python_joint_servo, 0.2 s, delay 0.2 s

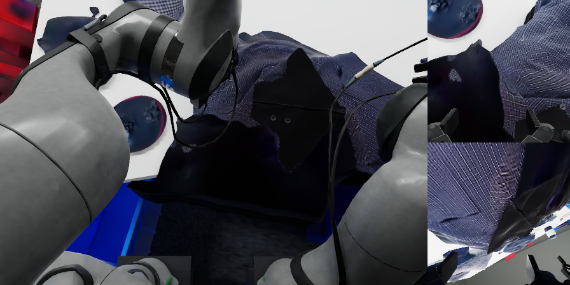R joints -10 32 -54 -85 62 66 73, 503 -504 345, 24 74 -63, -76 55 36, 90. L joints -21 -17 -4 -132 3 125 -78, 467 8 325, 20 -1 -98, 76 -63 16, 90. Camera 67 7 877, 42 1 -91, 0 -100 -1
right.servo_j([-0.167, 0.557, -0.944, -1.488, 1.079, 1.148, 1.275])
right.gripper.move(0.090)
left.servo_j([-0.362, -0.290, -0.077, -2.300, 0.061, 2.189, -1.361])
left.gripper.move(0.090)

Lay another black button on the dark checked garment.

left.servo_j([-0.362, -0.319, -0.084, -2.308, 0.022, 2.168, -1.327])
